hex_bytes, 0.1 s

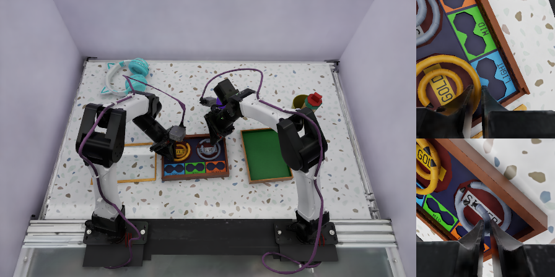R 32 921 492, -50 86 -2, 69 42 60, 9. L -110 920 425, 66 61 -44, -36 -25 -90, 9. Camera 964, 1 88 48, 100 -1 0

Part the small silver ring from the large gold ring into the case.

7FB80380F800800800FFF7F07FD80B800800800FFF
